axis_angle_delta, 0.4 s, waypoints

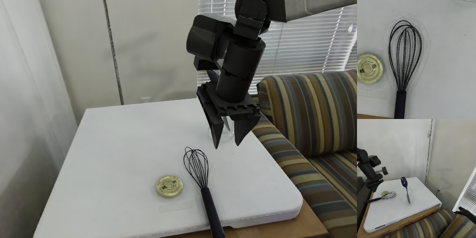R 452 149 157, 26 -6 -96, -46 -89 -7, 45. Camera 244 468 431, 64 -57 -51, -68 -73 -3

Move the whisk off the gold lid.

position: 0.7 2.6 -3.8; rotation: 0.32 0.85 -0.42 7.6; gripper: 4.6
